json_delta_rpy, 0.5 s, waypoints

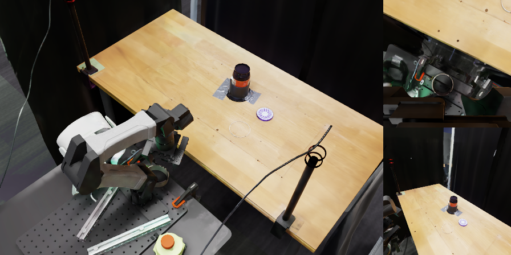R 101 7 87, 16 18 -97, 49 -87 -8, 74. Camera -297 -553 1137, 43 45 -78, 73 -69 0

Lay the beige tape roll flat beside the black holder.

{"arm": {"position": {"x": -12.1, "y": -5.0, "z": -10.6}, "rotation": {"roll": -1.5, "pitch": 3.7, "yaw": 0.4}}}
